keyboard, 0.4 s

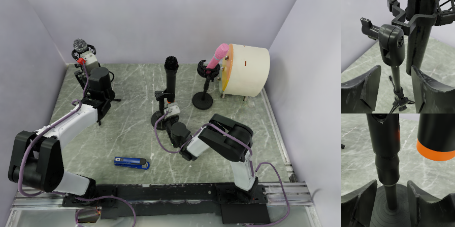R -20 762 477, -38 1 92, 92 1 38, 46. L -327 612 546, -63 11 76, 77 3 64, 45. Camera 855, 2 85 52, 100 -2 0

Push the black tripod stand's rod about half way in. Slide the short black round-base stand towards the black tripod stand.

R> a3 r2 s3 i1 x45 L> a2 r16 q1 x45
